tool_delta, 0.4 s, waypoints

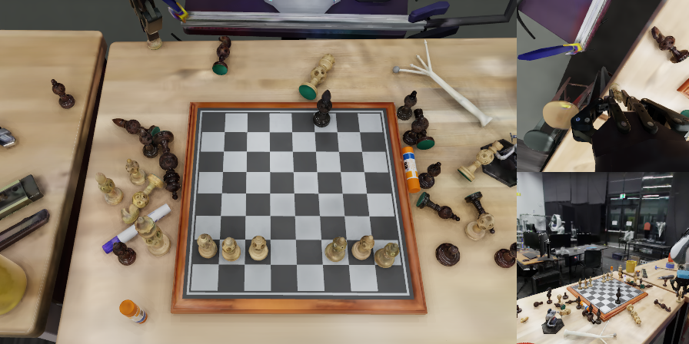R -213 651 638, 0 100 0, 50 0 -86, 21. Camera 693, -1 89 45, 100 1 0

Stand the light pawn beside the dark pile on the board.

R500515394500500500479
